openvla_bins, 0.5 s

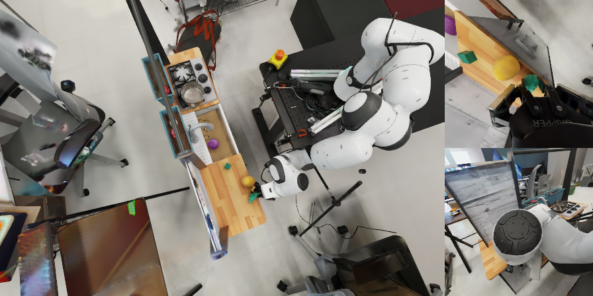R 177 241 1190, -43 31 85, 79 58 19, 41. Camera 1244, 0 -20 -98

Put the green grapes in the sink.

127 108 69 124 131 135 1
